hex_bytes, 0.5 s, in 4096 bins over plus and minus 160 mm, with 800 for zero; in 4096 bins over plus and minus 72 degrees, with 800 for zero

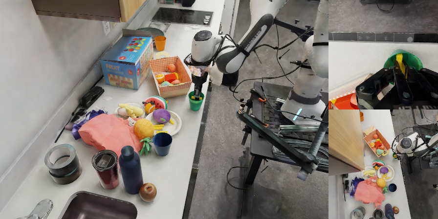R 158 780 920, 3 99 10, -23 10 -97, 11. Camera 850, -1 68 73, 100 1 0

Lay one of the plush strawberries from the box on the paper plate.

7FF7FD7FA7FE804805B2E
